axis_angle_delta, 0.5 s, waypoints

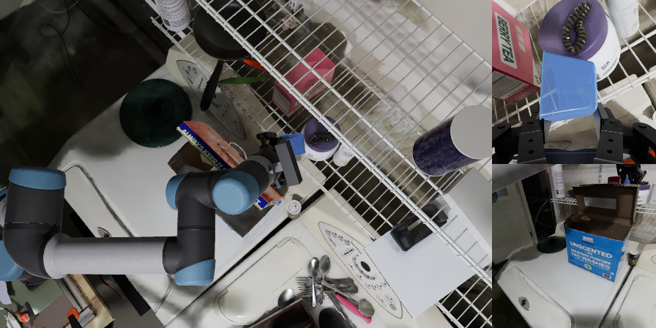R 764 -313 412, 61 13 -78, -31 -87 -38, 40. Camera 523 -465 1448, 15 17 -97, 77 -64 0

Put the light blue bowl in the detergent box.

position: -9.1 1.7 10.6; rotation: -0.78 -0.40 0.49 33.6; gripper: 0.0
